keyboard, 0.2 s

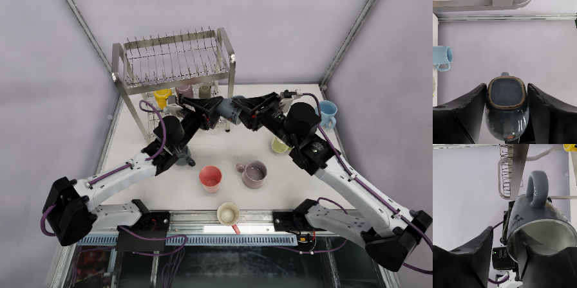R 52 456 395, -64 2 77, -1 100 -3, 29. L -4 496 431, 54 -10 83, -7 -99 -7, 51. Camera 848, -2 87 50, 100 2 0

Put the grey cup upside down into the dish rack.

R> d14 s9 L> x41
